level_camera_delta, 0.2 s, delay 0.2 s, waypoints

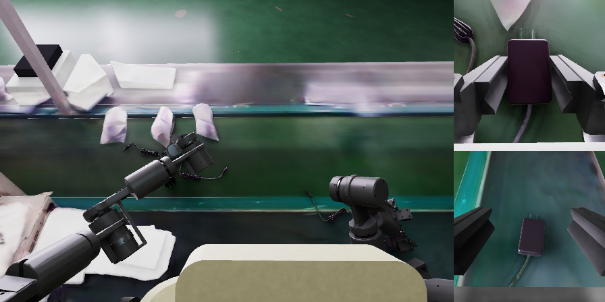R 494 791 330, 74 67 -1, -2 1 -100, 70. L -204 880 686, -25 82 51, 88 -3 48, 39. Camera 895, -1 79 62, 100 2 0

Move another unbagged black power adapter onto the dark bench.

R500500500500499500502 L517446487500500500461
